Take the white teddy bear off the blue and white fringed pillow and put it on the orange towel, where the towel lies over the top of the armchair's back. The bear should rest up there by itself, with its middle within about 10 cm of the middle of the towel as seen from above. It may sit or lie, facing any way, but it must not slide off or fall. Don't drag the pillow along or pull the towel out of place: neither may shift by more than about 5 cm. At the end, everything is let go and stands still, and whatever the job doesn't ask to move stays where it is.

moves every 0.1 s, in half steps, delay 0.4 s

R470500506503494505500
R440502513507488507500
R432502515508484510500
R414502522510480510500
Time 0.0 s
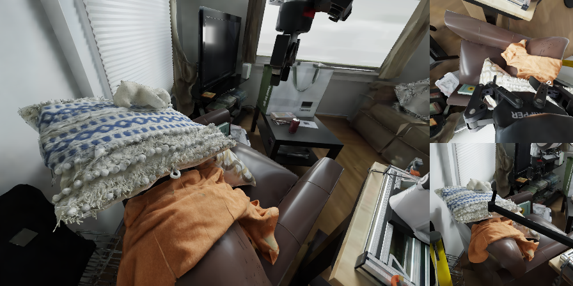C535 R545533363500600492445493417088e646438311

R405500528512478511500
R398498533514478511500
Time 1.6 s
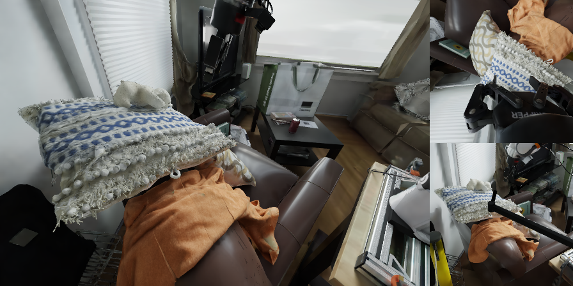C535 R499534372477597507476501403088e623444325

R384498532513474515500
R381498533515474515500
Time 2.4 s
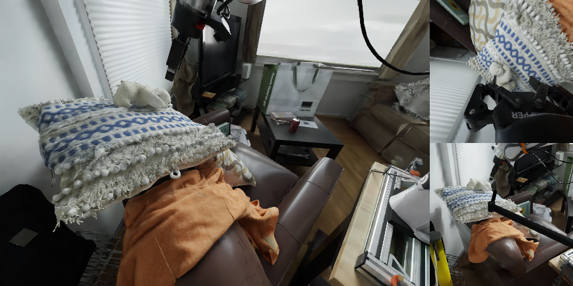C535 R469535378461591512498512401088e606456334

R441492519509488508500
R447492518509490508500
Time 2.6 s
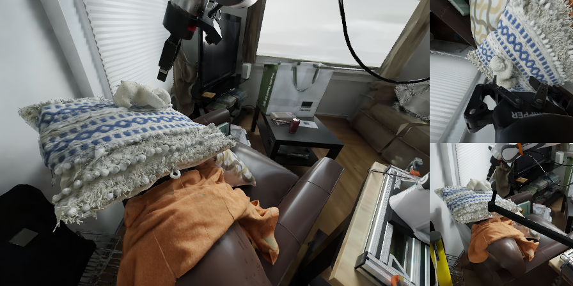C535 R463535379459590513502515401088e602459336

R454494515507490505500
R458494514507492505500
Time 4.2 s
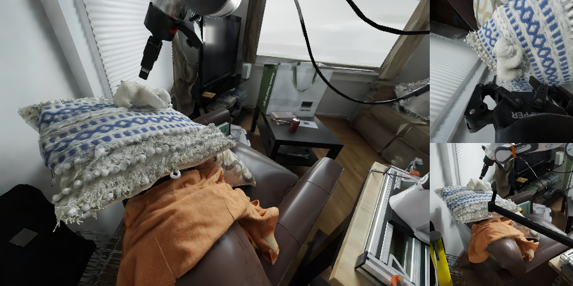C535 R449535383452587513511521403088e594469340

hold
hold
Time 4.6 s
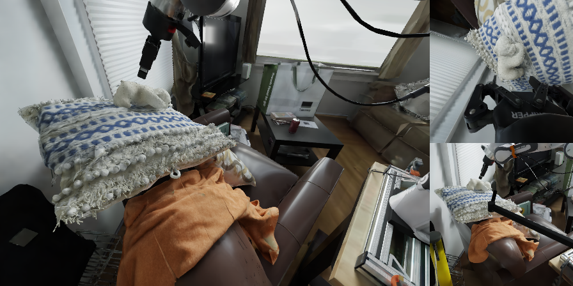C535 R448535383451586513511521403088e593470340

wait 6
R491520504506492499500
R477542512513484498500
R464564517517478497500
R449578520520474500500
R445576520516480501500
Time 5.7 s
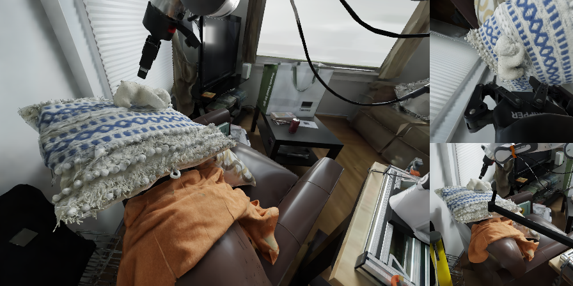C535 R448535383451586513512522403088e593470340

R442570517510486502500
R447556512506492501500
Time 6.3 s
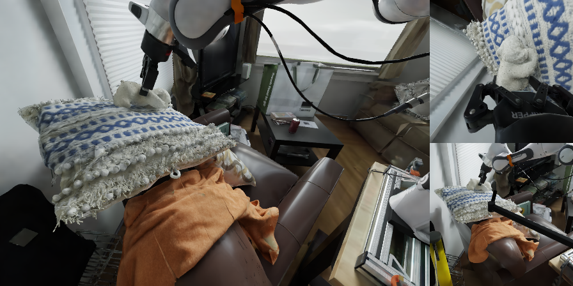C535 R443549387451586515525530408088e588480343

R475518501
R484506499504500499460
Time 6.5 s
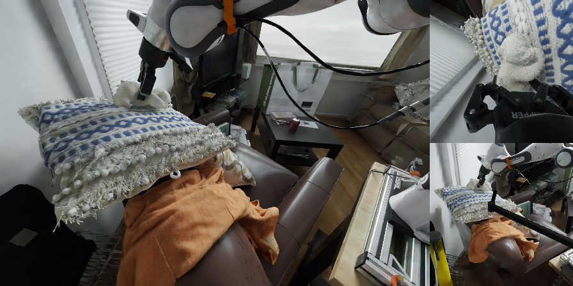C535 R440552388450585515526531408088e585485344

R489498496503500496460
R493498495503500496460
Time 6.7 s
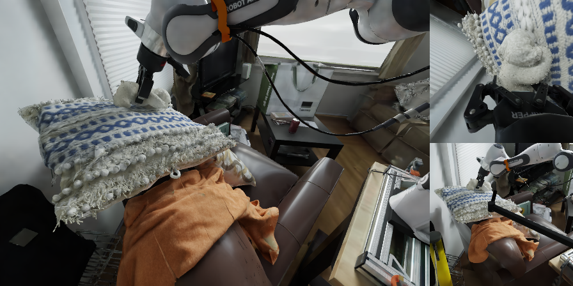C535 R438555388449585514526531408088e583489344

R495500493503500496460
R496504491503500496460
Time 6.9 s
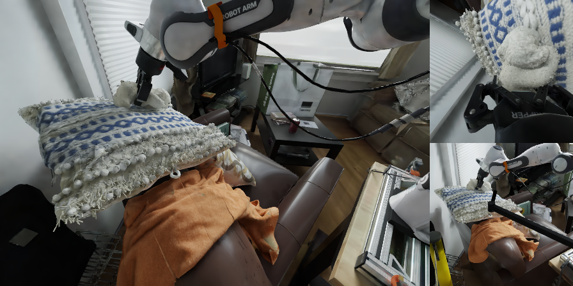C535 R436557389449585514525531408088e582492344

R496506491500500498460
R498506491500500498460
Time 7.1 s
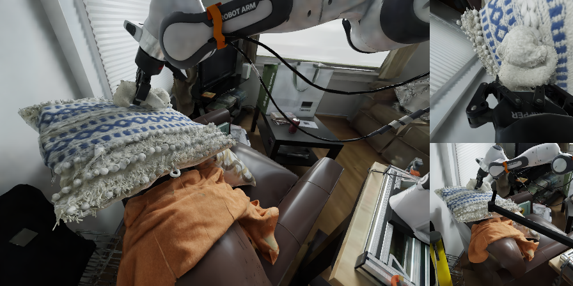C535 R436557389448584515525531408073e582493344

R499504494498500500460
R501504496
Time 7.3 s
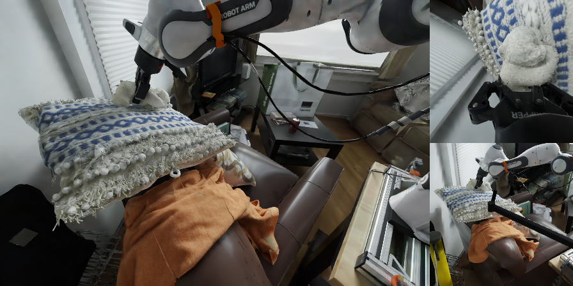C535 R436556390449585515525532409066e582493344

R501504496
R501504496
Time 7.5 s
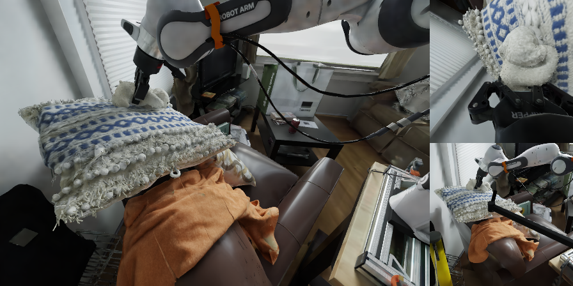C535 R435556389450585516526533409066e581494343

R501504496
R512486492
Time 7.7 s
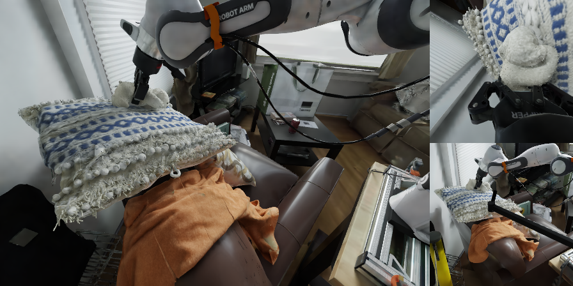C535 R435556389450585516526533409065e581494343

R523468488
R538442483
R553418480
R567396481
R580386487
R573412494
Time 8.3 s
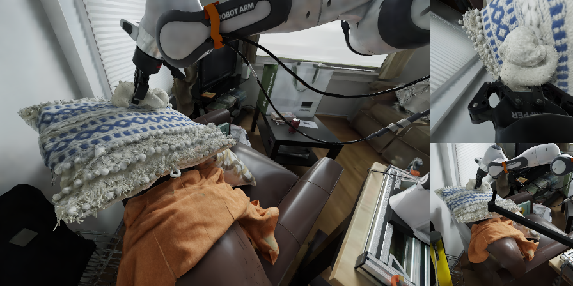C535 R435556388450585516526533409065e581493343

R562444498
R549474502
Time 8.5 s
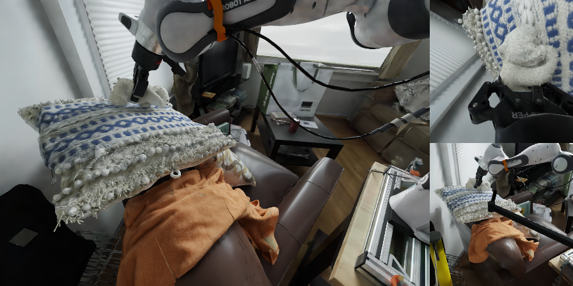C535 R436552386450585515527532409065e583489342

R536490503
R528496504
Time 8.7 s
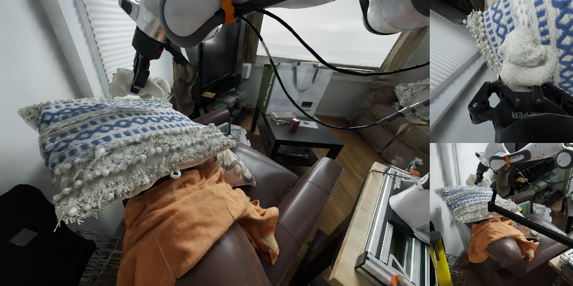C535 R439544385449585515527532409065e586482342

R521506496
R514516491
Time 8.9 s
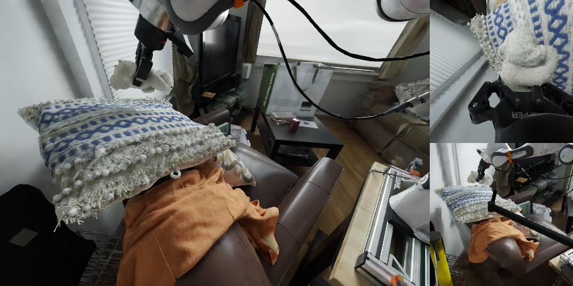C535 R442540385450585516527533409065e588477342

R507520487
R502516492
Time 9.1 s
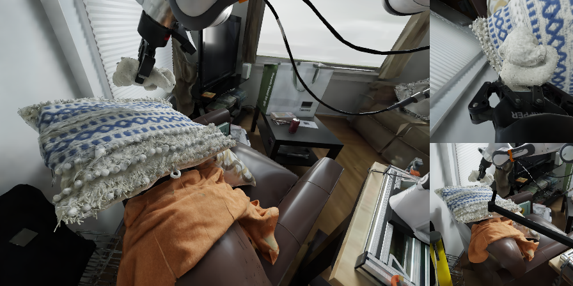C535 R443538386449585516526533409065e590475342

R498508498
R495500503
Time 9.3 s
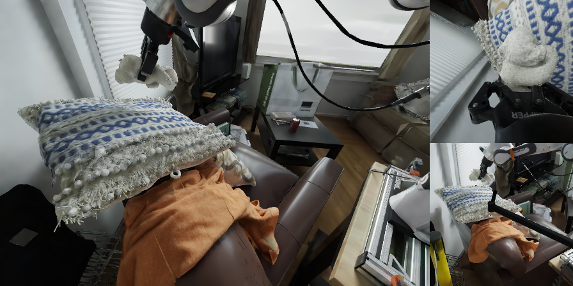C535 R445537386449584516525532409065e592473342

R495496503
R495496505
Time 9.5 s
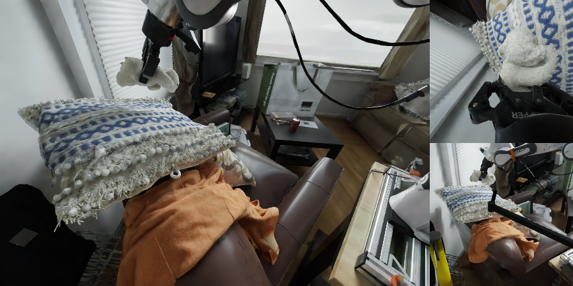C535 R446538385450585515526532409065e592472341

R495496505
R495496505
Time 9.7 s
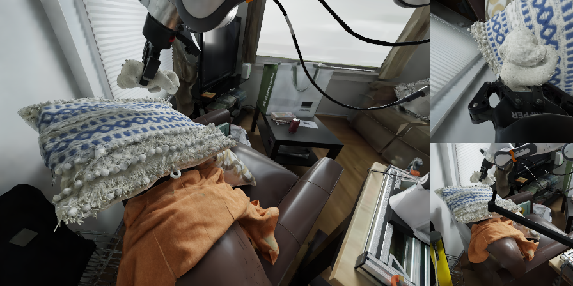C535 R446539385450585515526531409065e592472341

R495498503
R495498503
R497502504
R498502502
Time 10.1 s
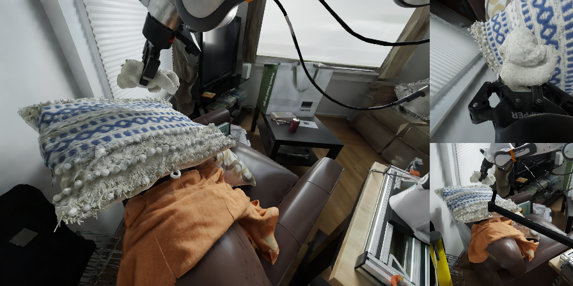C535 R446539385450585515526531409065e592472341

R498504502
R498504502
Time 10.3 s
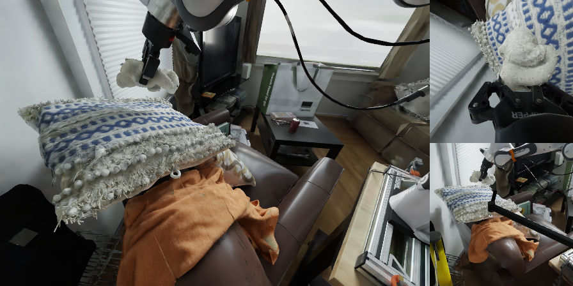C535 R446539385449585515526532409065e592472341

R513506476502498500490
R529506449504496501490
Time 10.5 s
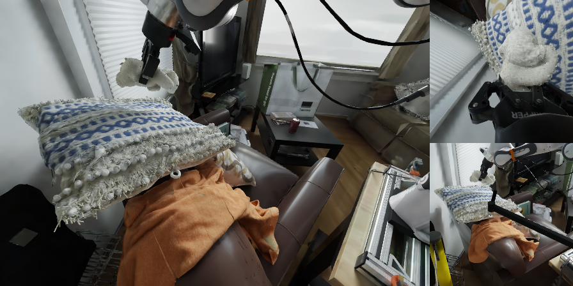C535 R446538385449585515526532409065e592472341

R535506440
R551502420506496501490
R564498413508496502490
R573496409508496502490
R584496409510498502490
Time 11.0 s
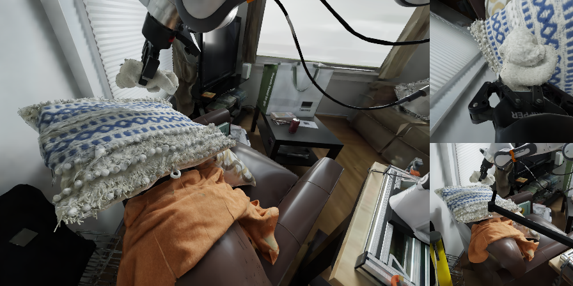C535 R446539383449585515527532409064e592471341

R587498409510498502490
R589498414512498502490
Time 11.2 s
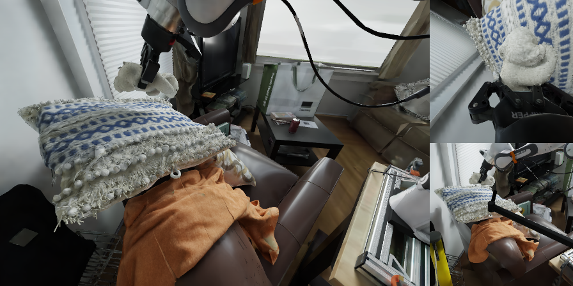C535 R447540378448584514528532410064e594469339

R591500414512496502490
R591500414512496502490
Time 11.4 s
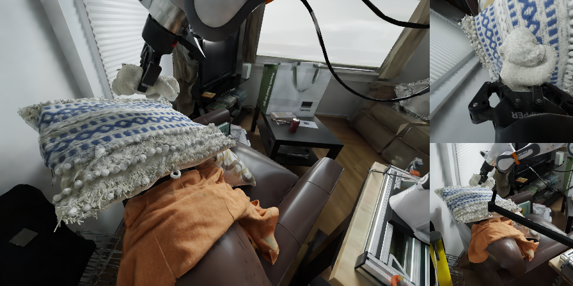C535 R450540371447583514529533410064e597465336

R589498414510496502490
R589498414510496502490
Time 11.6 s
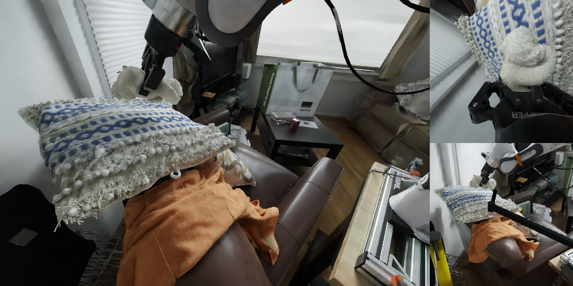C535 R453540364446583514529534411064e600460333

R587498413509496504490
R587498413509496504490
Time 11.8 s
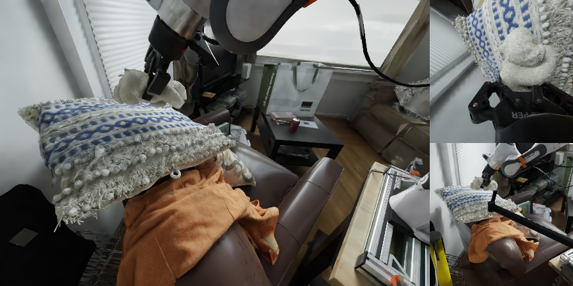C535 R456540360445582515530536411064e602457331

R585498413509496504490
R585498413509496504490
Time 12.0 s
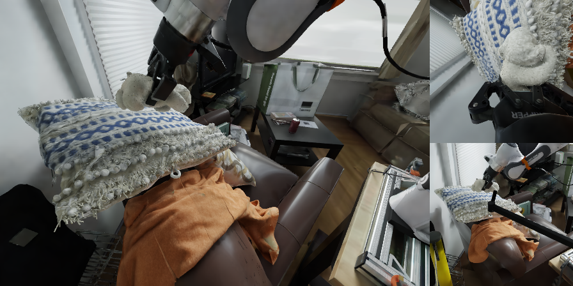C535 R461540352445582516531538413064e606454327

R582496415507496505490
R582500415507496505490
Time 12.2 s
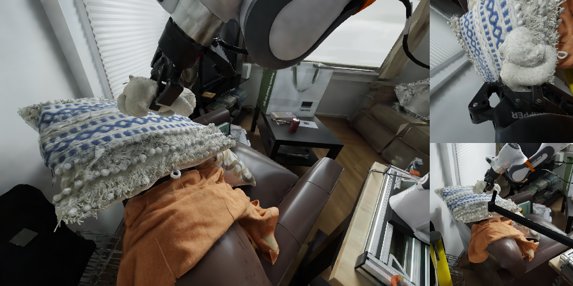C535 R465540345444581516532539414064e609451324

R582506415507494505490
R582510416507494505490
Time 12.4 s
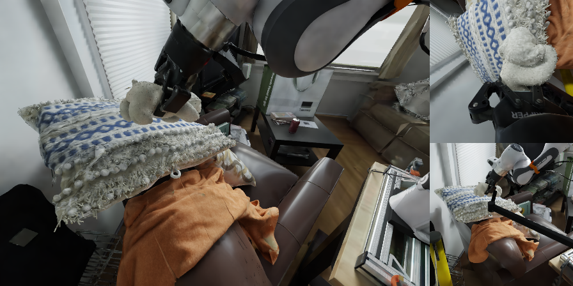C535 R469541339443581517532541415064e612449321

R577526420505494505490
R574540425505494505490
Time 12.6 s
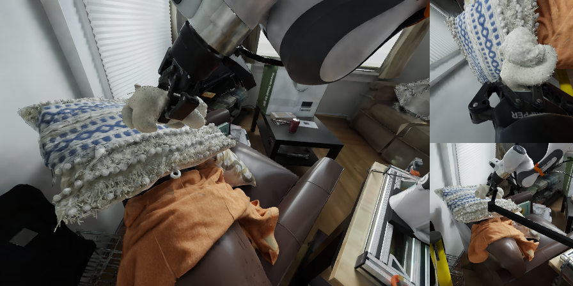C535 R472541334443580518532542415064e614447319

R569548430505494505490
R558566442503494505490
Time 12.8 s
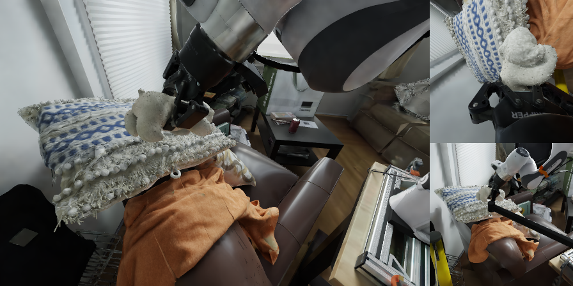C535 R477541326442579519533545417064e618445316

R548576453501494504490
R540584461
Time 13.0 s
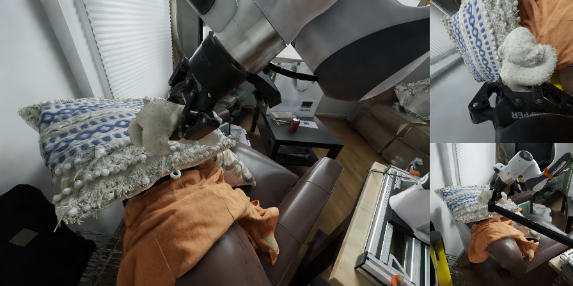C535 R481543321441578520534547418064e620444315

R528594473
R520594480
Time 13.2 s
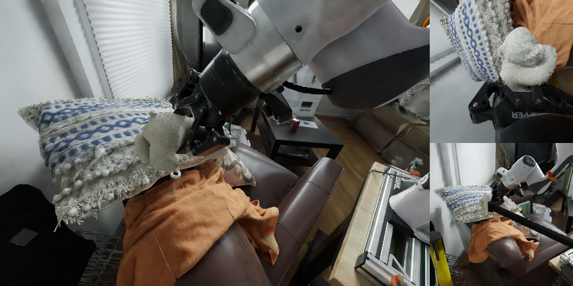C535 R484547316440577521534549419064e620444314

R511586484
R503558484
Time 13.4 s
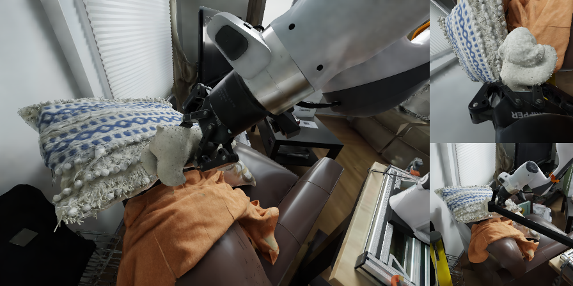C535 R487552313438576522534550420064e620444313

R501548484
R501540484498494502490
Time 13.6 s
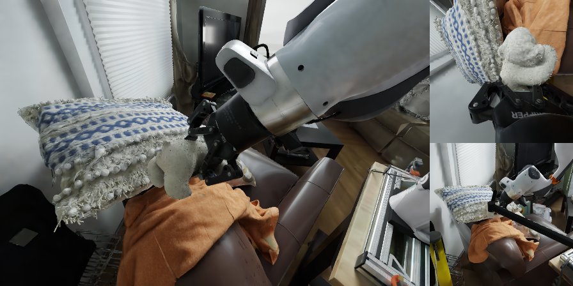C535 R489557312438575522533551420064e618445313

R503538484498494502490
R505536487
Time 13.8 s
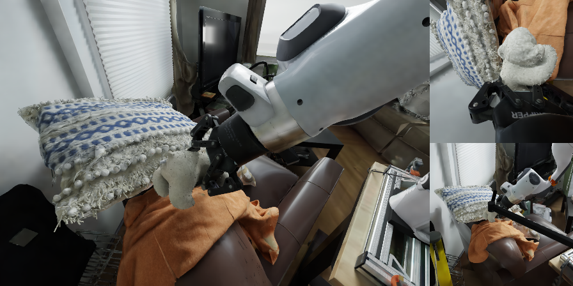C535 R490565312439576522533550420064e614447313

R504528489
R506524489
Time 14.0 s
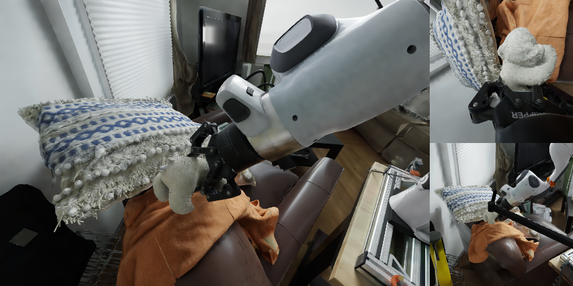C535 R490568312438576522533550420064e612448313

R507524487
R509524487
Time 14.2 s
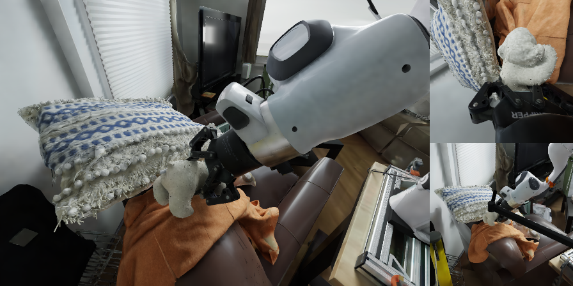C535 R489570311438575522533550420063e610449313

R509528487
R509526487
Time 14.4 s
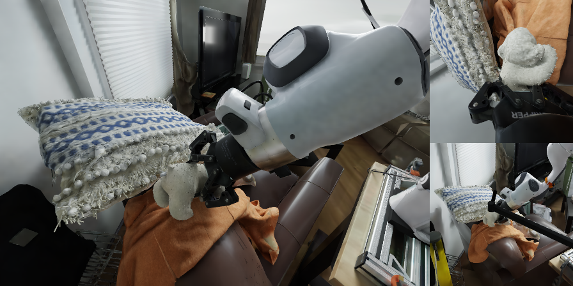C535 R489572312438575522533550420063e609450313

R509520487
R507514487
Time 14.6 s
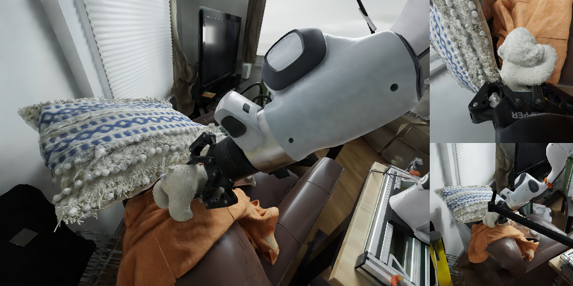C535 R489572312438575522533550420063e608451313

R507510487
R509508487
